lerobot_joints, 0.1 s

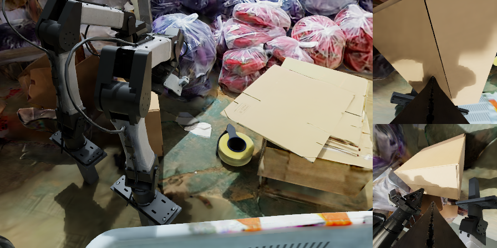R joints 24 86 66 -50 -31 88, 260 55 346, 6 59 -81, -84 -40 -35, 0. L joints 7 101 75 -69 3 -23, 291 190 275, -10 -6 -99, 51 -86 0, 0. Camera -252 -512 929, 55 44 -71, 62 -79 0
{"right_j1.pos": 24.4, "right_j2.pos": 85.6, "right_j3.pos": 65.8, "right_j4.pos": -50.3, "right_j5.pos": -30.7, "right_j6.pos": 88.3, "right_grip.pos": 0, "left_j1.pos": 7.4, "left_j2.pos": 101.3, "left_j3.pos": 74.5, "left_j4.pos": -68.8, "left_j5.pos": 2.7, "left_j6.pos": -23.4, "left_grip.pos": 0}

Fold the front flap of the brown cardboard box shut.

{"right_j1.pos": 18.2, "right_j2.pos": 78.4, "right_j3.pos": 54.2, "right_j4.pos": -39.3, "right_j5.pos": -40.4, "right_j6.pos": 92.3, "right_grip.pos": 0, "left_j1.pos": 7.6, "left_j2.pos": 103.2, "left_j3.pos": 77.8, "left_j4.pos": -72.8, "left_j5.pos": 1.9, "left_j6.pos": -26.5, "left_grip.pos": 0}
